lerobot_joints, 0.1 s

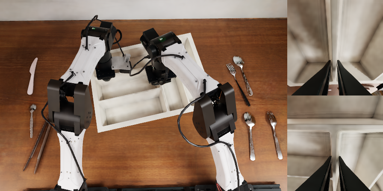R joints 28 135 121 -78 1 16, 407 -42 73, -2 -3 -100, 20 -98 2, 18. L joints -12 134 119 -77 -2 67, 438 165 58, -7 4 -100, -98 -20 6, 17. Camera 30 35 886, 37 -2 -93, -2 -100 1
{"right_j1.pos": 27.7, "right_j2.pos": 134.9, "right_j3.pos": 121.3, "right_j4.pos": -77.6, "right_j5.pos": 1.2, "right_j6.pos": 15.5, "right_grip.pos": 19, "left_j1.pos": -12.4, "left_j2.pos": 133.9, "left_j3.pos": 119.2, "left_j4.pos": -77.2, "left_j5.pos": -2.1, "left_j6.pos": 66.9, "left_grip.pos": 18}

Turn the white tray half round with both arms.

{"right_j1.pos": 28.1, "right_j2.pos": 133.5, "right_j3.pos": 113.9, "right_j4.pos": -70.7, "right_j5.pos": 0.4, "right_j6.pos": 28.1, "right_grip.pos": 0, "left_j1.pos": -12.4, "left_j2.pos": 140.8, "left_j3.pos": 128.9, "left_j4.pos": -77.1, "left_j5.pos": -1.1, "left_j6.pos": 80.2, "left_grip.pos": 0}
